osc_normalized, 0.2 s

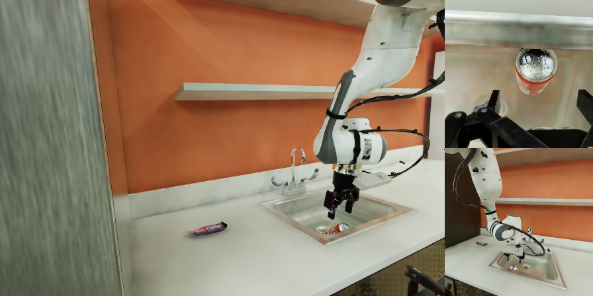R 468 -177 21, 13 0 -99, -8 100 -1, 84. Camera -62 465 374, 92 -37 -12, -37 -93 -6

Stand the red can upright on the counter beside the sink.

[-0.005, -0.003, -0.132, -0.005, 0.003, -0.006, -0.99]
